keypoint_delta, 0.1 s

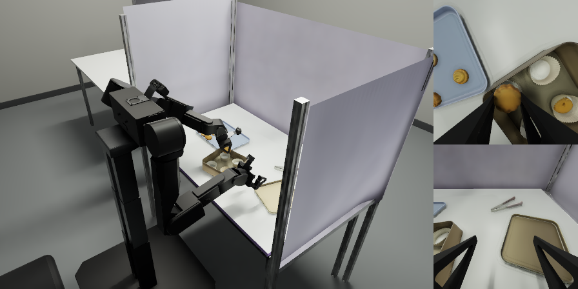R 191 969 1170, 76 35 55, 59 0 -81, 99. L 54 1006 1426, 26 95 17, 27 10 -96, 41. Camera 1075, 0 56 83, 100 0 0

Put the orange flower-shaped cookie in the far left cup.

R502499499 L499512501496500499498502491
